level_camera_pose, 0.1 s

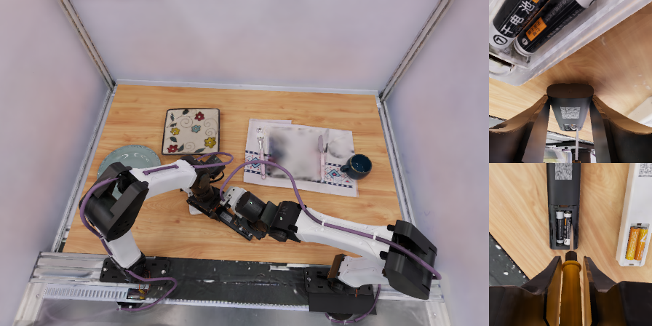R 35 855 240, -38 87 30, 55 -4 83, 18. L -70 923 304, 15 98 -11, 57 0 82, 39. Camera 937, 1 88 47, 100 -1 0
R509714310462587530555496583018 L483731326515598489557500582039

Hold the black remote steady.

R510722310465589529556495583000 L483731326515598489557500582024
